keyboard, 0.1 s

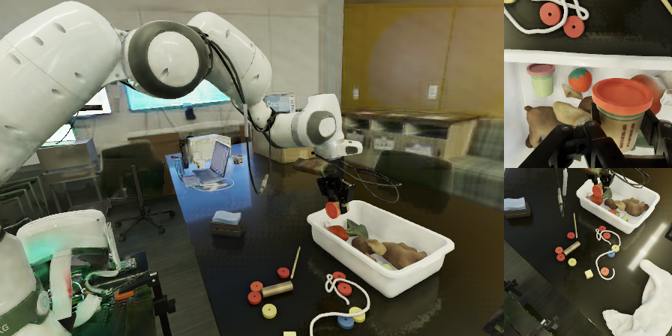R 244 369 699, 15 99 -6, -42 11 90, 43. Camera 555, -2 30 95, 100 7 0

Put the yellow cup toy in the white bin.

> d8 f13 w1 q1 x40
